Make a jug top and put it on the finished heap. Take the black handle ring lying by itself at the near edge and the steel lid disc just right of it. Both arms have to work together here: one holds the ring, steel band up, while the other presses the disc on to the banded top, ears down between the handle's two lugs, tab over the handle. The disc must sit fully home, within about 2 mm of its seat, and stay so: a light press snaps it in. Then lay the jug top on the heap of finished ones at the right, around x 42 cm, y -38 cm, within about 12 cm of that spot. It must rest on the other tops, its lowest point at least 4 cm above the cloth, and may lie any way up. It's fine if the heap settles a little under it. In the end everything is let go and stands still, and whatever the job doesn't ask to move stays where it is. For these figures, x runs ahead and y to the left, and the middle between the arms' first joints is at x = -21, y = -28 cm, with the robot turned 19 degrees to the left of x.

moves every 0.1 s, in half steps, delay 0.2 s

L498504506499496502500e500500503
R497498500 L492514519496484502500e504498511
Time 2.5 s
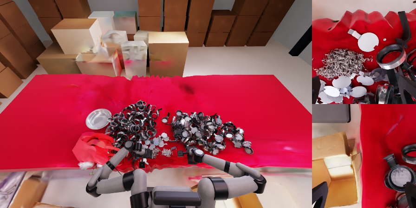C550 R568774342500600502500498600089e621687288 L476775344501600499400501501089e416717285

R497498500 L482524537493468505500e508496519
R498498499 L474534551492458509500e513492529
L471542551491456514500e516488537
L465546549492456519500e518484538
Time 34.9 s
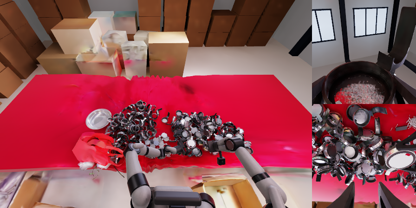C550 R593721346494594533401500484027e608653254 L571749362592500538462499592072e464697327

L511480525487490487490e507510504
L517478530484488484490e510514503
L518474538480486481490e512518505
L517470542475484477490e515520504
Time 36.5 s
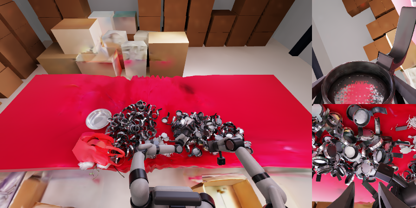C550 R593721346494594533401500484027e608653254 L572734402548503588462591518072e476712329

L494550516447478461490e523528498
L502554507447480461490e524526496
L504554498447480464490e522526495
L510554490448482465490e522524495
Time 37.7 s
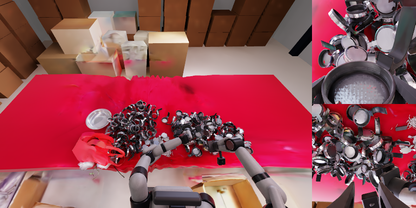C550 R593721346494594533401500484027e608653254 L576758401542564564536553423072e486725327

L517510480479496485490e508510496
L513508485485498490490e505508497
L506506492491498495490e504504498
L507502495e503502500
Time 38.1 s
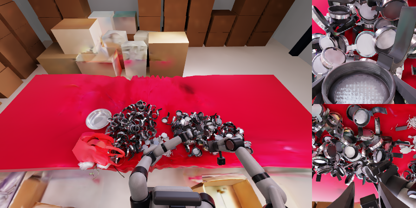C550 R593721346494594533401500484027e608653254 L579760397548569553543534417072e488727327

L503504497
L500506500
L500506500
L500506500
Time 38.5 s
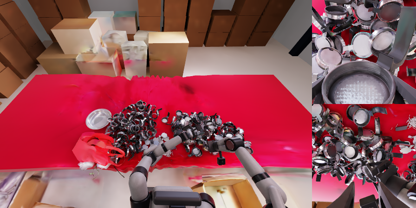C550 R593721346494594533401500484027e608653254 L580760396549570552544531416072e489727327

L501502498
hold
hold
L505508504
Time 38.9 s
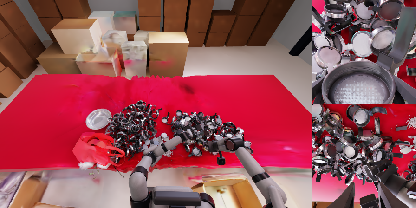C550 R593721346494594533401500484027e608653254 L580761396549570552544531416072e489728327

L508516509
L513520513
L514520514
L515518513
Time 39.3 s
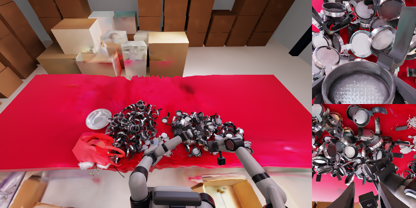C550 R593721346494594533401500484027e608653254 L581763397549571551545530416072e490727327

L513518513
L513520513
L513518513
L513516513
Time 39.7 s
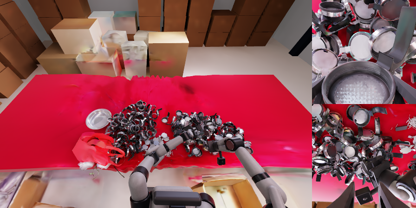C550 R593721346494594533401500484027e608653254 L583768400549571552545531416072e493727326

L511516512
L511514509
L509514508
L505512507
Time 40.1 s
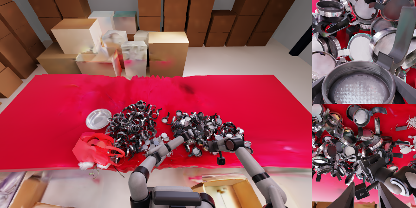C550 R593721346494594533401500484027e608653254 L585772402549570552545531416072e497726326

L503510505
L503512505
L505512504
L505510504
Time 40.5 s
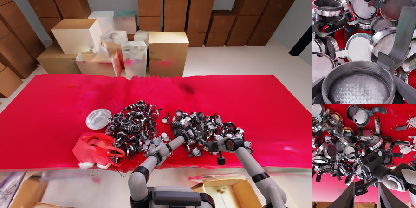C550 R593721346494594533401500484027e608653254 L586775403549570552545531416072e499726326

L503504503
L500504503
L500506503
L500510503
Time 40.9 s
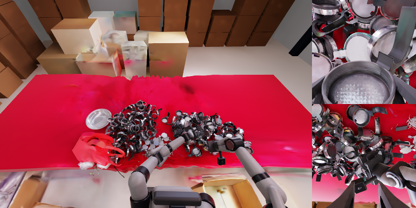C550 R593721346494594533401500484027e608653254 L587777403549570552545530416072e500726326

L502510501
L502508501
L500508503
L500508503
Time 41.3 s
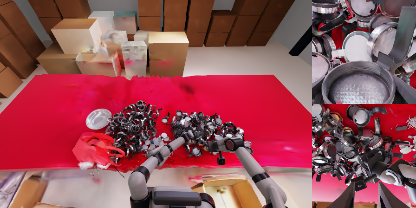C550 R593721346494594533401500484027e608653254 L587779403549570552545530416072e500726325

L499508502
L500508500
L500508503
L499506502
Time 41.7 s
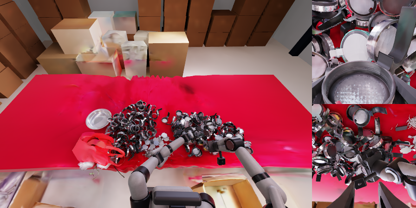C550 R593721346494594533401500484027e608653254 L587780403549570552545530416072e501726325

L497504500
L497504500
L498504499
L498504499
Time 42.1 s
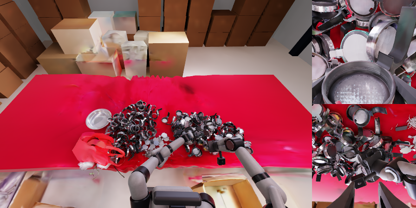C550 R593721346494594533401500484027e608653254 L587781404549570552545531416072e501726325

L498504499
L497504500
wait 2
L500502500500500500514
L500502500500500500513
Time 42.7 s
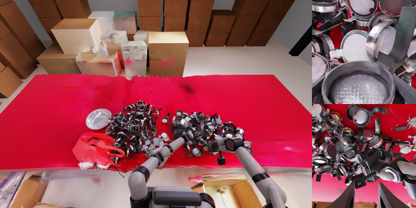C550 R593721346494594533401500484027e608653254 L587781404549570552545531416072e501727325

L501502498500500500511
hold
L500496503
hold
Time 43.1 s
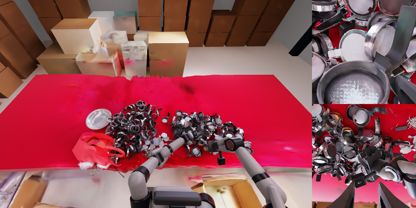C550 R593721346494594533401500484027e608653254 L587781403549570552545530416082e501727325

hold
L496492499
L494486495
L492480488500500500507
L491476485498500499507
L491474485
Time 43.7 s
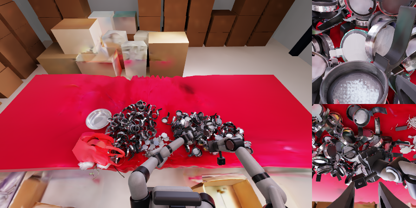C550 R593721346494594533401500484027e608653254 L586780403549570552545531416084e500727325

L489474488
L490476487
L490474487
L493480489
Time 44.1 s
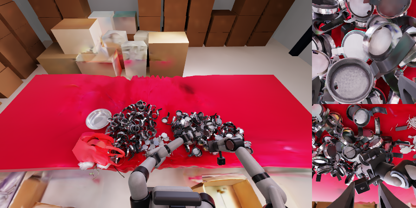C550 R593721346494594533401500484027e608653254 L585775400550570551545530416088e496729325

L495480488
L493476486
L494472485
L493472486
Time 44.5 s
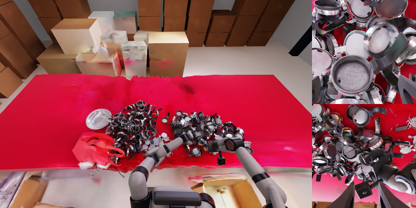C550 R593721346494594533401500484027e608653254 L584770398550570551545530416088e493729325

L491474485
L491474485
L491474485
L495482491
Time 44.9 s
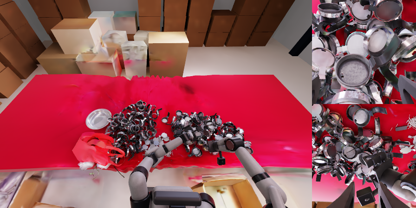C550 R593721346494594533401500484027e608653254 L583765395550570552545530416088e491729326

L497492495
L497500497
hold
hold
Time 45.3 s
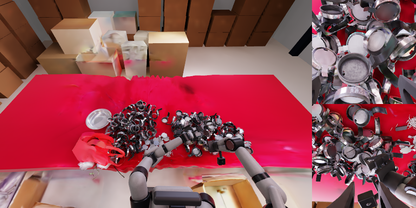C550 R593721346494594533401500484027e608653254 L582762394550570552545530416088e490729326

hold
hold
hold
hold
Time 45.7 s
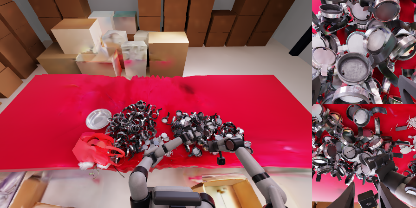C550 R593721346494594533401500484027e608653254 L582762394550570551545530416088e490729326

hold
hold
hold
hold
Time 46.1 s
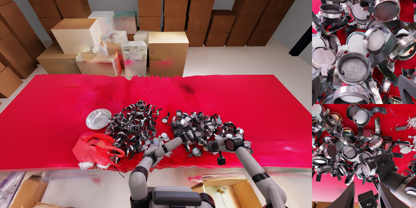C550 R593721346494594533401500484027e608653254 L582762394550570551545530416088e490729326

hold
hold
hold
hold
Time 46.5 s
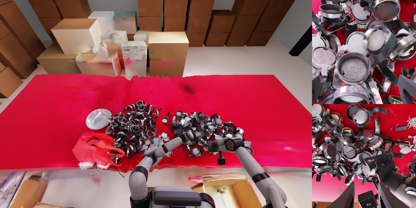C550 R593721346494594533401500484027e608653254 L582762394550570551545530416088e490729326

hold
hold
hold
hold
